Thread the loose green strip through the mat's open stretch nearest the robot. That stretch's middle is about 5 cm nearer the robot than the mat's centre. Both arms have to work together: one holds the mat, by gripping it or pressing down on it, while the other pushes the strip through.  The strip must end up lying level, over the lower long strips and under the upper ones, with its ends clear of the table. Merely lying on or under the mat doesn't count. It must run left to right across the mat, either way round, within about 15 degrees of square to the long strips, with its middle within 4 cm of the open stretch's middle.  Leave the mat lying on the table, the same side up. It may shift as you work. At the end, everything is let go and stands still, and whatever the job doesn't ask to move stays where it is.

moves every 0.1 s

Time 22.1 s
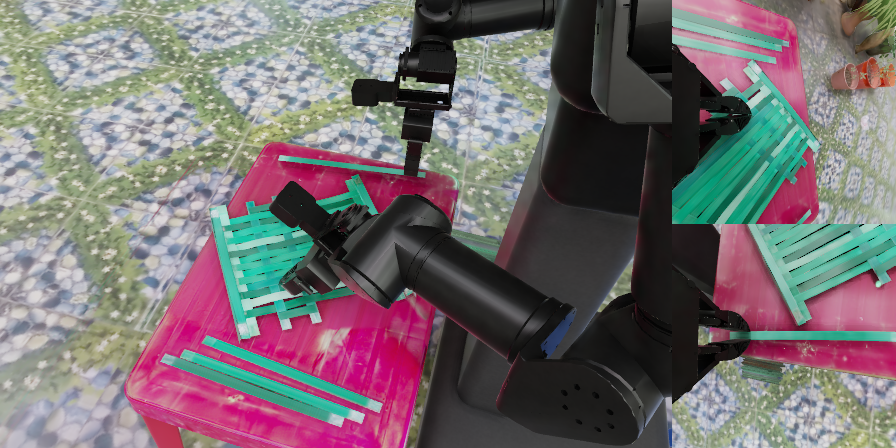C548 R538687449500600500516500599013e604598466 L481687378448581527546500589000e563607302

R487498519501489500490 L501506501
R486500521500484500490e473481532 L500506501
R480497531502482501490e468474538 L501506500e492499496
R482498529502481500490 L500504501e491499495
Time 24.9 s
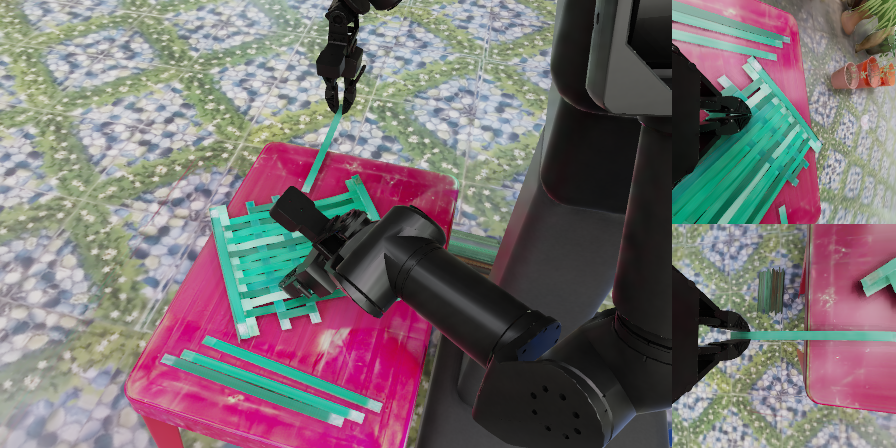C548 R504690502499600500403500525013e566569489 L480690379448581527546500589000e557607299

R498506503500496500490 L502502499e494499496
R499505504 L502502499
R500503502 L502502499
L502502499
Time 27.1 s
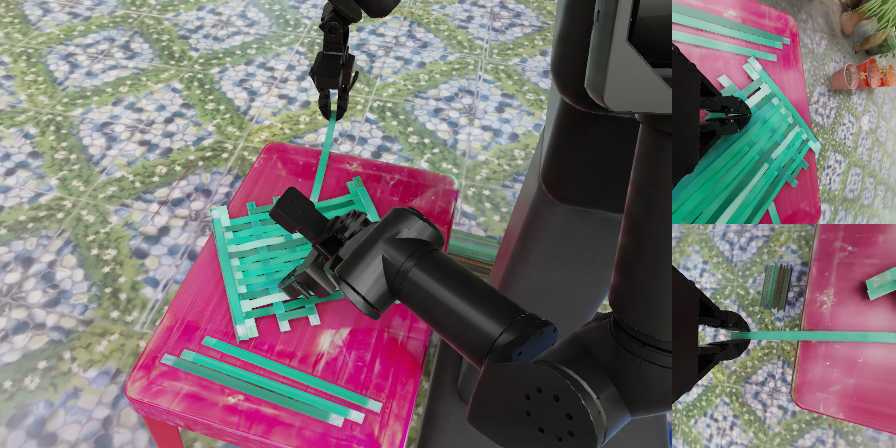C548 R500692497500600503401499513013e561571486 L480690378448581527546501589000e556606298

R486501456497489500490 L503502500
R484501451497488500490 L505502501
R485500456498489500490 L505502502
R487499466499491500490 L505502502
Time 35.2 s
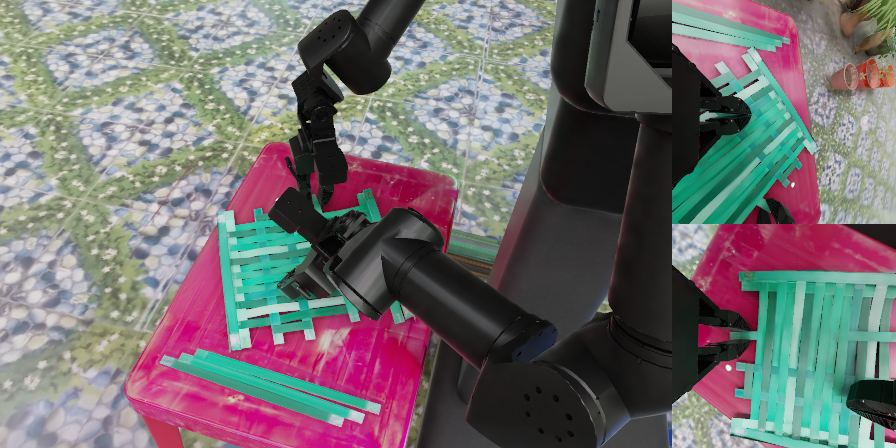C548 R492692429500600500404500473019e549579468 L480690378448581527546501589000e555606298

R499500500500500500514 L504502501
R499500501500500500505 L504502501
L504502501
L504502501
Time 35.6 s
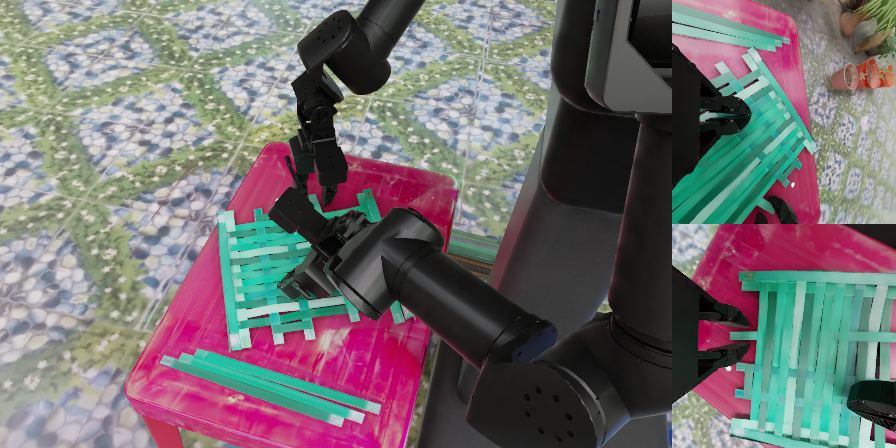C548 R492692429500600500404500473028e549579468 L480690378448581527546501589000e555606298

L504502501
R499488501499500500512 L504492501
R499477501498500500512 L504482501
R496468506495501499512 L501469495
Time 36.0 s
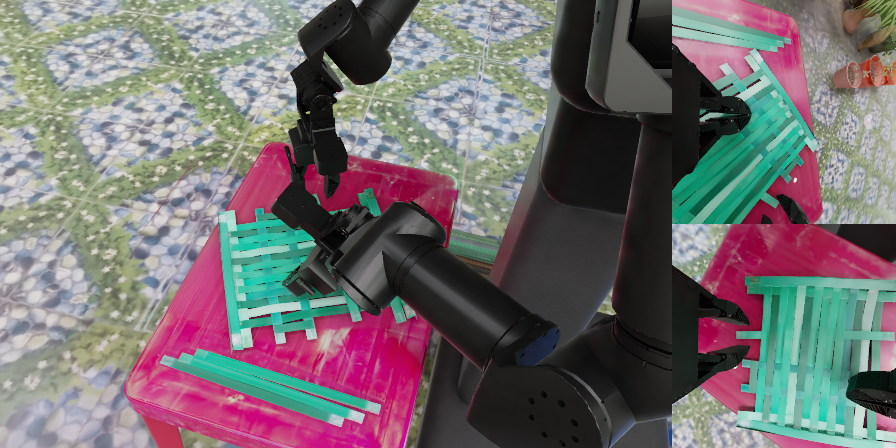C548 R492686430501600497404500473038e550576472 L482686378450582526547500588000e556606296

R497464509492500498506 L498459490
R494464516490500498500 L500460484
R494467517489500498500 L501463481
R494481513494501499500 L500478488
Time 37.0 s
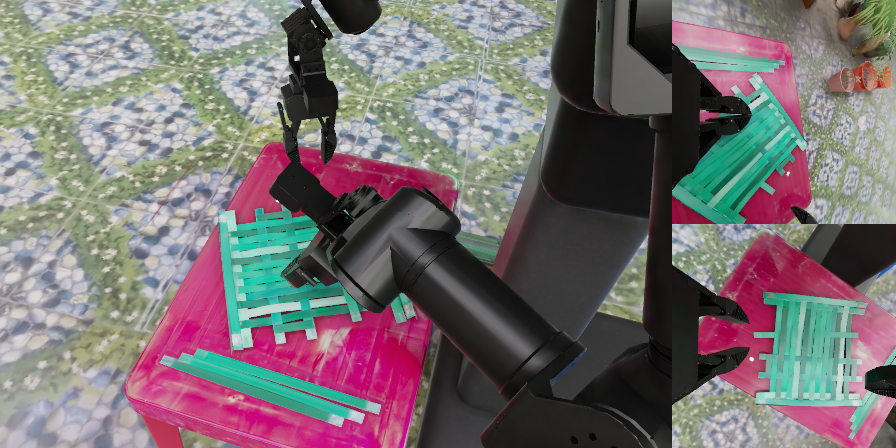C548 R490672436504598483403500474042e553568482 L483672371449582527547500588000e559603288

L498498501
hold
hold
hold
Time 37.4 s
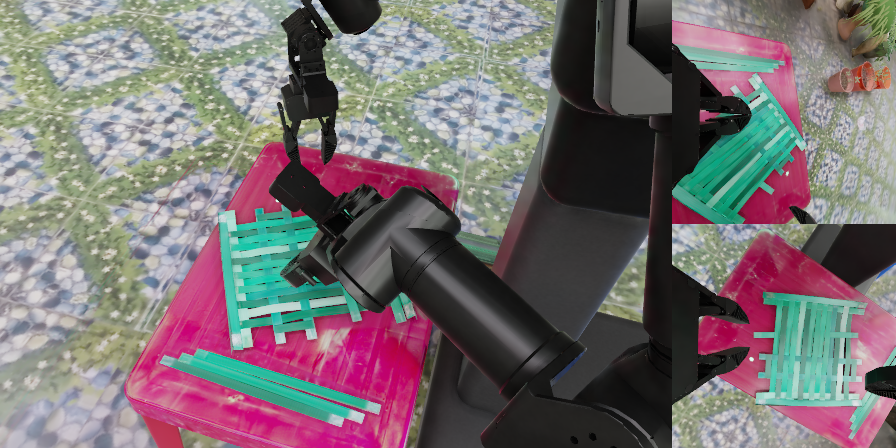C548 R490672436504598483403500474042e553568482 L483671371449582527547500588000e559603288

hold
hold
hold
hold
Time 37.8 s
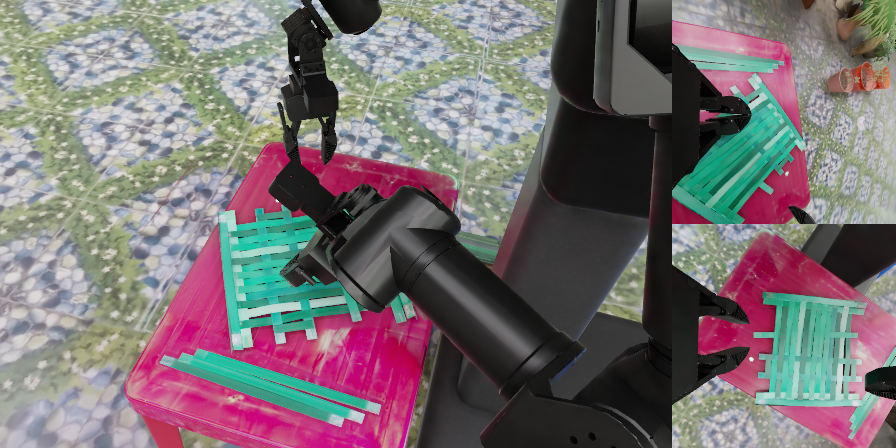C548 R490672436504598483403500474042e553568482 L482671371449582527547500589000e558603288

hold
hold
hold
hold
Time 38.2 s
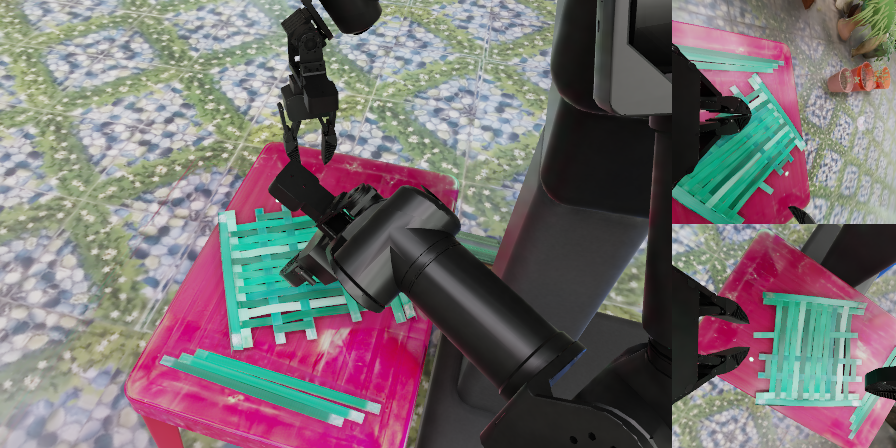C548 R490672436504598483403500474042e553568482 L482671371449581527547500589000e558603288

done
